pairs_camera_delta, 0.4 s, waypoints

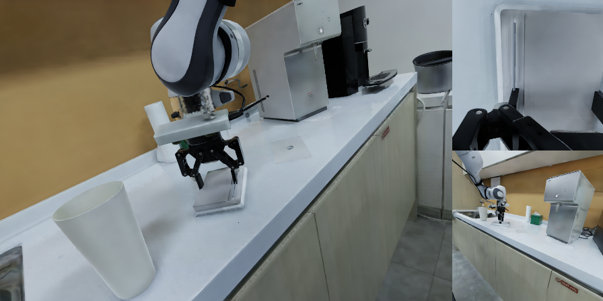R -16 79 533, 26 91 32, -96 21 20, 73. Camera 254, -27 -91 -32

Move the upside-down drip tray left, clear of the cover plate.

position x=+0 y=+1 z=+2 rotation rx=+0.3 ry=+0.3 rz=-0.5 grip=-40
